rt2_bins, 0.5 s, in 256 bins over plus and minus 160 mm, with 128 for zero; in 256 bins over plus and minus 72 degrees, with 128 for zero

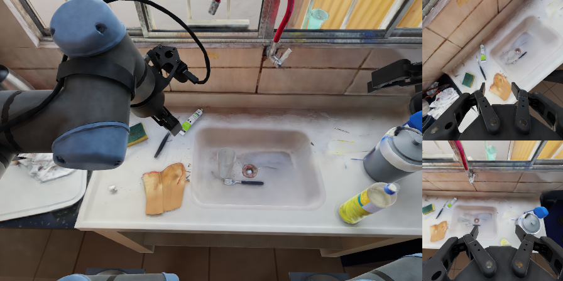R 377 -331 521, 47 2 -88, 3 -100 -1, 88. L 380 135 399, 29 -10 -95, -66 -74 -12, 65. Camera 44 16 846, 53 1 -85, 2 -100 0

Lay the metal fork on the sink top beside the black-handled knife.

0 128 128 128 128 128 128 0 130 52 77 135 138 95 96
